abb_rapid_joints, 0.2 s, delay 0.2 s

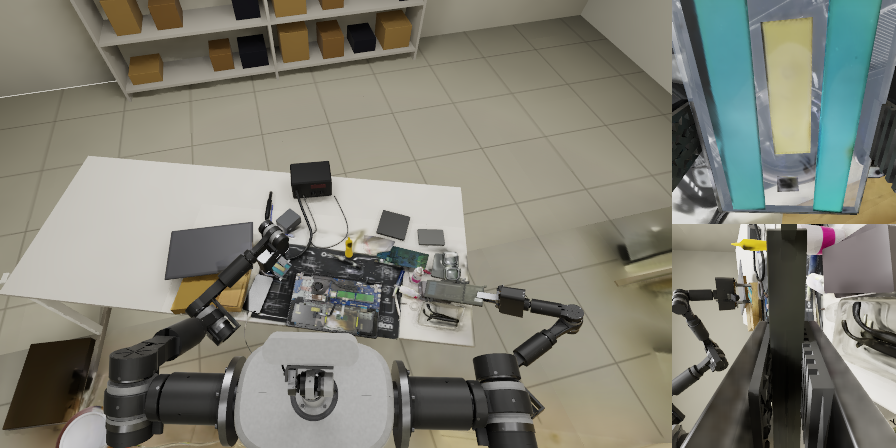R joints -91 65 146 -77 85 127 -7, 400 -555 176, 32 88 -34, -9 -33 -94, 9. L joints -121 -94 133 -78 -19 103 79, 564 213 74, -1 0 -100, -83 55 1, 72. Camera -108 -47 1428, 54 1 -84, 2 -100 0
T_ROB_R: MoveAbsJ [-90.9,65.0,146.5,-77.2,85.1,127.4,-7.2], vmax, fine, tool0;
T_ROB_R: g_MoveTo 9.5;
T_ROB_L: MoveAbsJ [-120.9,-94.0,133.3,-77.7,-18.7,103.4,78.5], vmax, fine, tool0;
T_ROB_L: g_MoveTo 71.8;

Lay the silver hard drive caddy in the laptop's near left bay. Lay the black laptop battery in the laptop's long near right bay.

T_ROB_R: MoveAbsJ [-92.2,64.1,145.5,-78.6,87.8,126.2,-5.5], vmax, fine, tool0;
T_ROB_R: g_MoveTo 0.0;
T_ROB_L: MoveAbsJ [-121.4,-93.5,134.1,-77.9,-19.6,103.3,77.0], vmax, fine, tool0;
T_ROB_L: g_MoveTo 30.8;
